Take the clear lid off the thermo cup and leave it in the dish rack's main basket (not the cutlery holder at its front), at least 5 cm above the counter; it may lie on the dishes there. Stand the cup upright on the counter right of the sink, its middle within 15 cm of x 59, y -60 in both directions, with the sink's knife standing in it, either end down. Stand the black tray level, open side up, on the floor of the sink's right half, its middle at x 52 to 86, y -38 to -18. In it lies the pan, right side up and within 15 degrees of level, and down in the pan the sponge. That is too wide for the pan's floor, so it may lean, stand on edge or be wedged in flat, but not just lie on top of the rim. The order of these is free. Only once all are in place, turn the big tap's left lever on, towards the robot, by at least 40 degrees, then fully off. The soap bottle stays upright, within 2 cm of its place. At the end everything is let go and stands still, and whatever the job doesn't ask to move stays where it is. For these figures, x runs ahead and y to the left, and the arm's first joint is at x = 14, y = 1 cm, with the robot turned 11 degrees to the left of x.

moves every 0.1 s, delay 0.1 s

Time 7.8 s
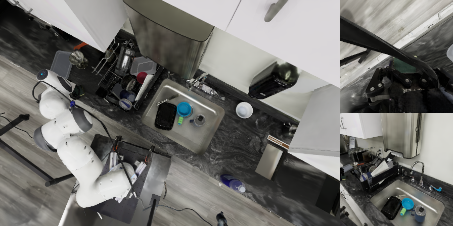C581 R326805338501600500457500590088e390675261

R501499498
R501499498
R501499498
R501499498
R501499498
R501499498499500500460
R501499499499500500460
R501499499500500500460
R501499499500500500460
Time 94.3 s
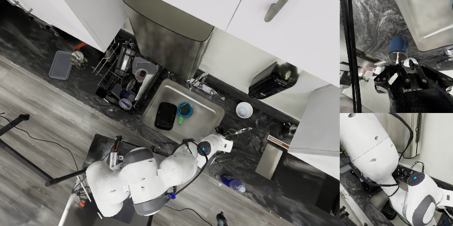C581 R589768260556581520458507590033e477650214

R446493498490497513500
R452497497491496512500
R452501499492493511506
R452505501492490510506
R457506502494490509505
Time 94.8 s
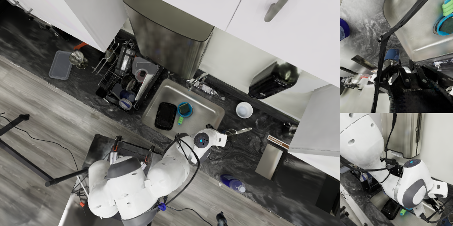C581 R572768261542590512450512586040e469642208

R456509504494488508506
R456511505495485508506
R460510505496486507505
R459511505496485507505
R458512505495484507505
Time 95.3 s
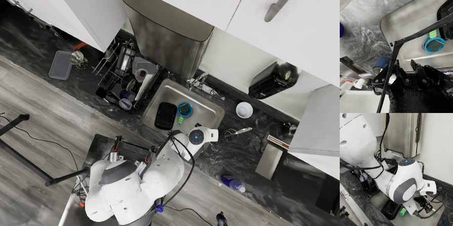C581 R558774263532594512436513575046e467640206

R461510505495485506500
R460510506496485506505
R459510507496484506505
R463509506496486506500
R462509506495485506506
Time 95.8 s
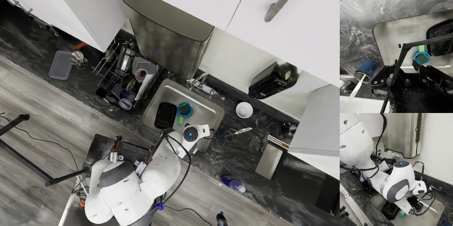C581 R541782266521597510418511557056e467640206

R461510507495485507506
R464509507496486506505
R463511508496485506505
R462513509496484507505
R465512509497486507500
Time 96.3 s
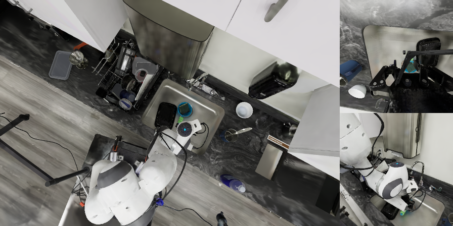C581 R526787268511599505408508538067e466640207

R465515511497484507500
R464518512497482507500
R473515511498485505500
R475517511498483504506
R477519511498480503506
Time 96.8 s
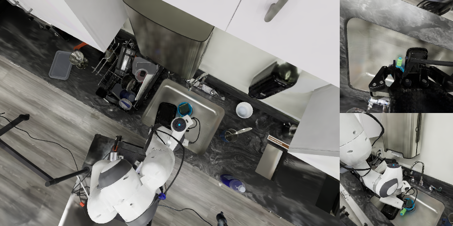C581 R514793269503600502402503519068e468641208

R477522512499476503506
R478524513499475502500
R482526513500474502500
R486526513501474501500
R495519512502482500500
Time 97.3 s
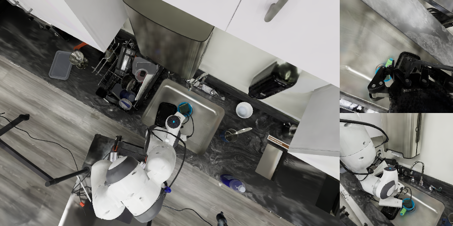C581 R504802270500600498401499487074e473645211

R499517514503483500500
R501516516504484500500
R501515516504484500500
R503512516504489499500
R503510516504490499500
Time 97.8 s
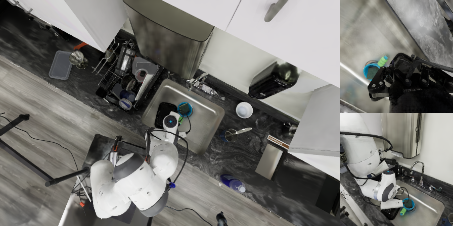C581 R500809270499600497407498464074e477649213

R504509516504491499500
R503509516504491499500
R503509515504491500500
R503509515504491500500
R503509515504492500500
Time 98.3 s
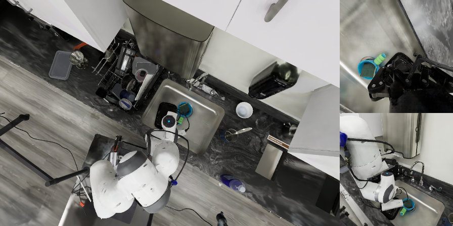C581 R498811271499600497411498454074e479651215

R505507515504495500500
R506505515504497499500
R507502514504499499500
R507501514503500499500
R506500514503500499500
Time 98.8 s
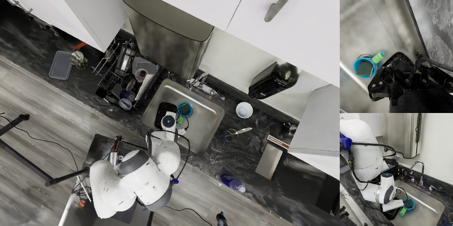C581 R498813271499600497414498448074e480653215

R506500513503500499500
R505501511503501500500
R503501507
R502501503
hold
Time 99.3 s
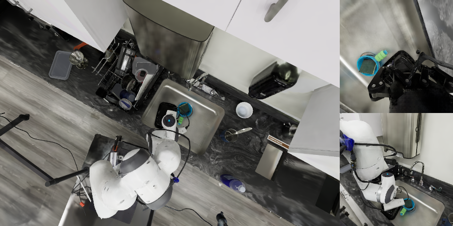C581 R499814275500600500415500448074e480654216

hold
hold
hold
hold
R499513499
R499528499
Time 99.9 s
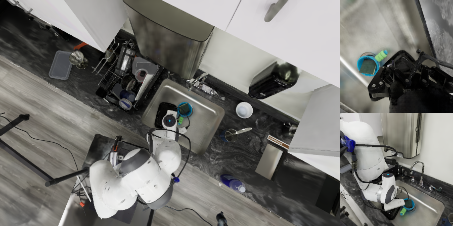C581 R499814275500600500414500449074e482656217

R499541499
R499550501
R498552504
R499551506
R497538513
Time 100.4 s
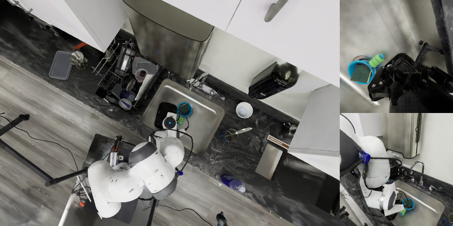C581 R498829273498600500414499449074e486664223

R495524518500500498500
R492512526500504498500
R491504530500507498500
R489501533499509498500
R487501533499510499500
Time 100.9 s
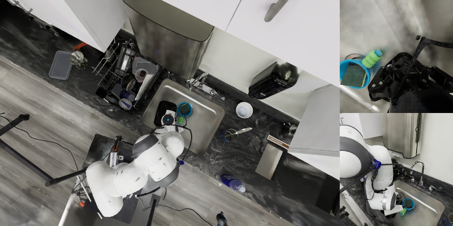C581 R496834281499600501412499453074e487671230

R486502533498511499500
R486503531497511499500
R486502529497511500500
R487502528496511501500
R491497519495509507500
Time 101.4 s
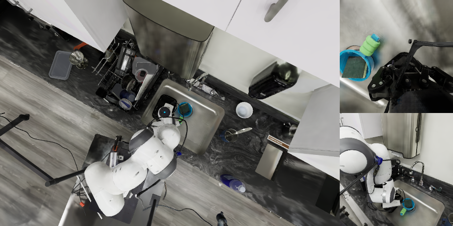C581 R491834293499600502407500464074e484673235

R494493511493508513500
R498489503493506519500
R502486498493505523500
R503486498494506524495
R502487501495507524495
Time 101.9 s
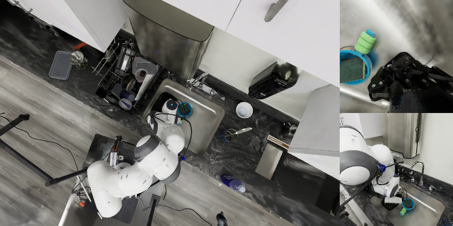C581 R489830296481598495405481475074e489675229

R501492510497512519494
R501495518499517514500
R502498523500520510500
R503499524499523507500
R505498524499525506500
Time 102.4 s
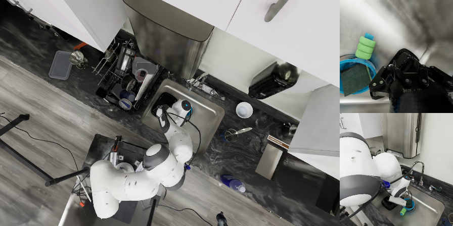C581 R492827301462592500408462496068e496682221

R507498525499526505500
R508498526500527505494
R509498526500528505494
R508498526500528505494
R507498524500526505500
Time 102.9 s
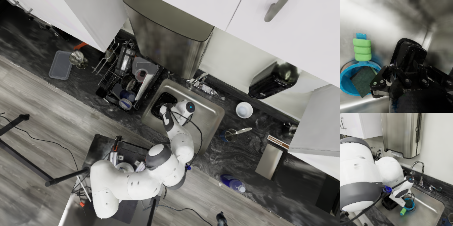C581 R496827310460591514413458526062e497685221

R504498519500519504500
R499498516500514503500
R494497515500511503500
R492497513500508502500
R490497511499506502500
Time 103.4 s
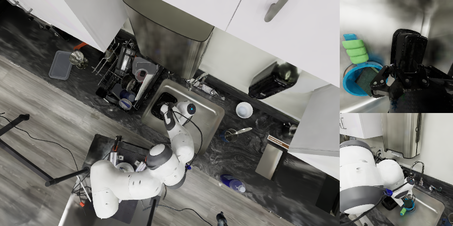C581 R498827315461590521420455541060e498687221

R489498508499503502500
R487498507
R487498507
R487498507
R489498505
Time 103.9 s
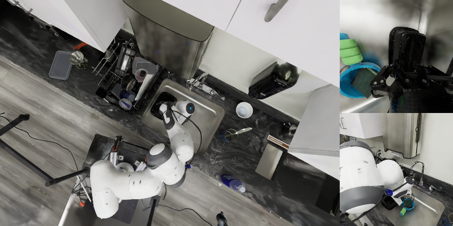C581 R496827317460589522422454543060e498688222

R491498503
R493498502
R494498501
R494498501
R494498501
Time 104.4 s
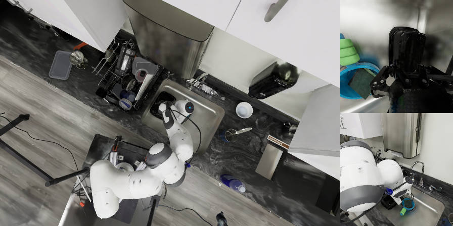C581 R495827318460589522422454544060e497688222

R494498501
R494498501
R494498501
R494499501
R494499501
R494499500
R494499500
R494499500
R493493501
R491487502
R490482502
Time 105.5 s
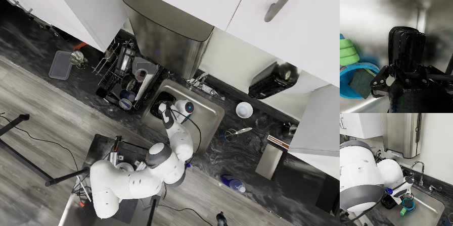C581 R495826319461589523423455544060e497687222

R488479502
R485478502
R484478501
R482479500
R482480499
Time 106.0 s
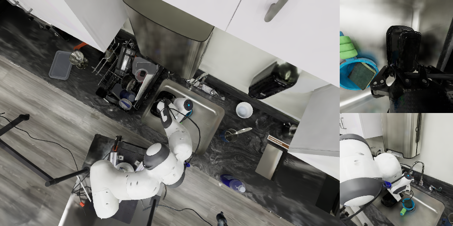C581 R493818321462590523422456544060e495682222

R481482499
R480483499
R479483499
R479484499
R479485500
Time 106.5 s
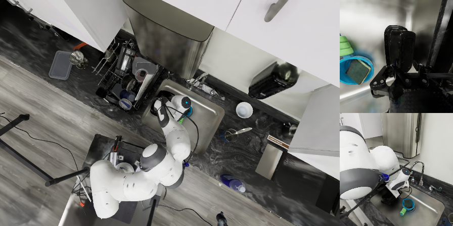C581 R489811324463590523422456544060e493677222

R479486499499500503500
R479487499499500503500
R480488499
R480489499
R481490499
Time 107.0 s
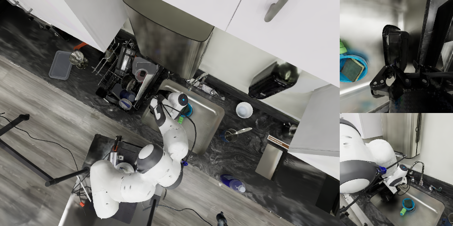C581 R485806326462589524422455544060e491673223

R480491500
R479491502
R479494502499499502495
R481497502498499501495
R487502500498499501479
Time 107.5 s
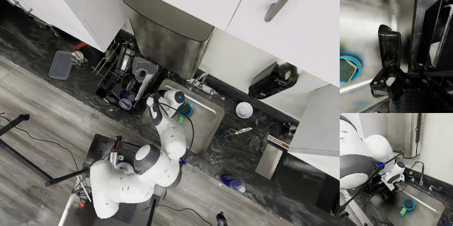C581 R478801329461589524423454544057e490670223

R493506497498500500483
R500509495499500500467
R505510493499500499476
R509510493499500499484
R512508495500501499493
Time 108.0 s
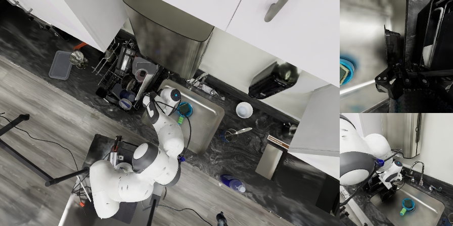C581 R471801330459589522423453544019e489670225

R516496493503494495500
R518485488505487492500
R520480483508481490500
R522476478509478488500
R523482472509476487500
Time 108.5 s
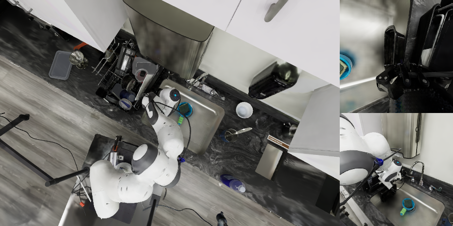C581 R471798329460589522416455530019e488668223

R523490469508475486500
R521497468508475486506
R520500470509475486506
R520501472510475486508
R520501473510475487500
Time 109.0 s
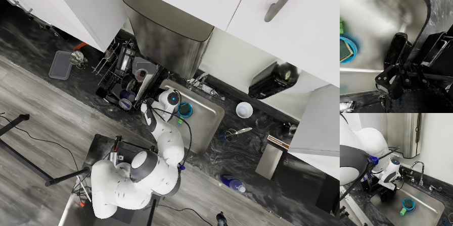C581 R473797320466592520406465499026e488664217

R520500474510475487505
R521499474510475486500
R521499475511475486505
R521499474511475486500
R521500474510475486505
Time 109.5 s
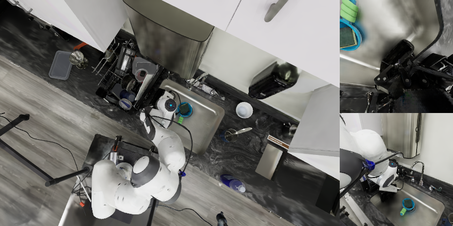C581 R474799312471593522408478468034e489663211

R522500474510475486500
R522500474510475486505
R523501474510475485500
R522500480508482488500
R522500481507484489500
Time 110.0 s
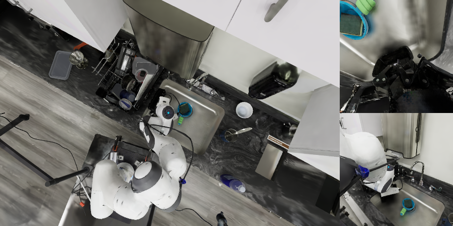C581 R475801304475594524419493442040e490662206

R522499483507484489500
R523499484507484489500
R522498487505488490500
R522498487505489491505
R522498487505489491505
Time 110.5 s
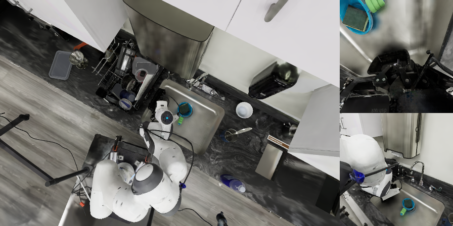C581 R475802301477594526429502430041e490662204

R522498486505488491500
R522499485506488490500
R521498487505490491500
R521498490504493493500
R520496492502495494500
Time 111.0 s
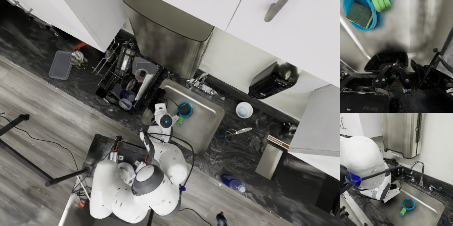C581 R476803298478593528437509423045e490661202

R521496494502497494500
R520496495502497494500
R520496495502498495500
R518496495501498496500
R512497497501499497500
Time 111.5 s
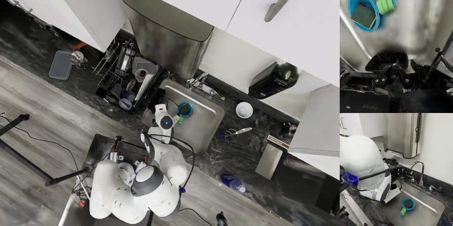C581 R479803297481594529439512422045e490661202

R506499499
hold
R498501501
R498501501
R498501501
R498501501
R498501501
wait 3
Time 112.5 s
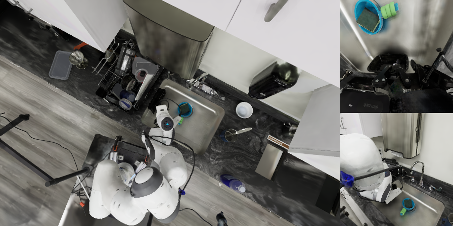C581 R481802296482594530440514421045e489660201

hold
hold
hold
hold
R491499508501501508500
R481499514503502515500
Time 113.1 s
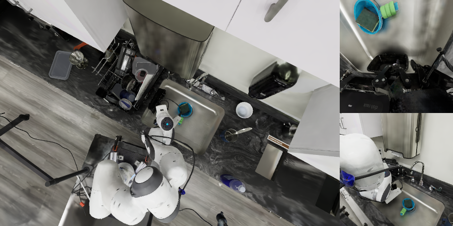C581 R481802296482594530440513421045e490662199

R472500518505502521500
R469501519508501525500
R472513511509501525500
R476522504509501524500
R484519504508501518500
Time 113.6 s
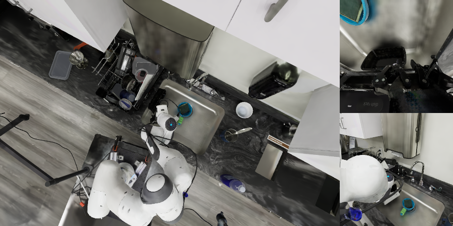C581 R470805298463586534435502424045e497673193

R486520509506500513500
R488519513505499508500
R489518515503498505500
R494513514502498502500
R496512514502498501500
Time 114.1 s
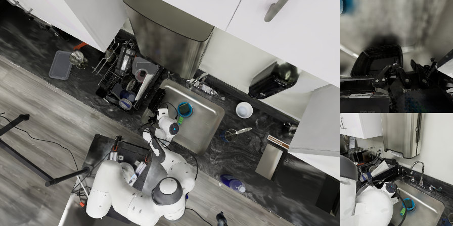C581 R465812298454581537434497425045e502686188

R497511514
R498510513
R498510512
R498509511
R498509511
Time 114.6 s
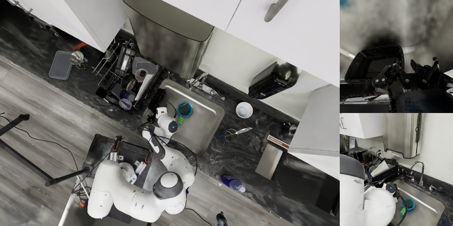C581 R463816301453580537435497424045e503689192

R497509511
R498508511
R499506510
R500504509
R501502507
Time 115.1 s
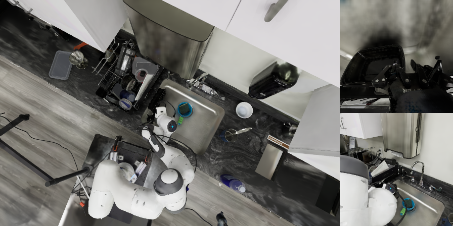C581 R462818302453580537436497424045e503691195

R502501507
R502501506
R502501506
R501501506
R500500505
R499499504
